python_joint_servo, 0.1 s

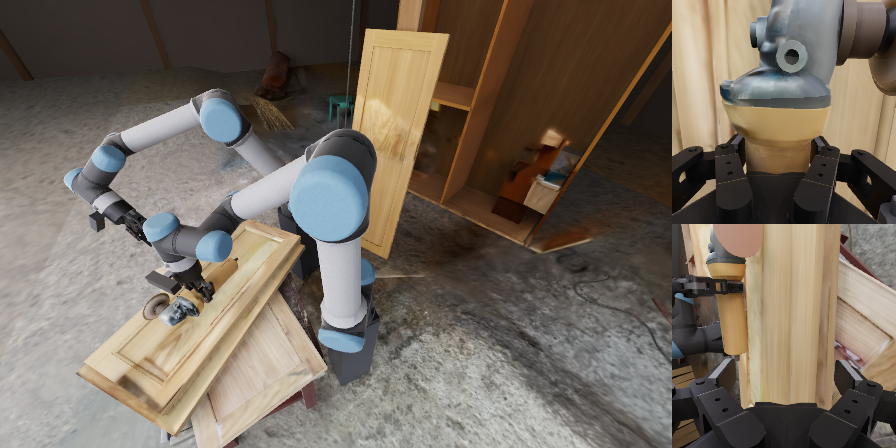R joints -119 -59 75 -65 -59 -59, 555 -107 204, -51 57 -64, 42 -49 -77, 85. L joints -218 -86 120 -124 -90 -79, 439 136 136, 0 0 -100, 66 -75 0, 48. Camera 256 740 842, -31 -69 -66, -91 41 0
right.servo_j([-2.077, -1.028, 1.312, -1.133, -1.030, -1.037])
right.gripper.move(0.085)
left.servo_j([-3.805, -1.507, 2.098, -2.164, -1.571, -1.385])
left.gripper.move(0.048)

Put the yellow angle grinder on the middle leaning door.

left.servo_j([-3.812, -1.496, 2.092, -2.167, -1.571, -1.381])
left.gripper.move(0.009)
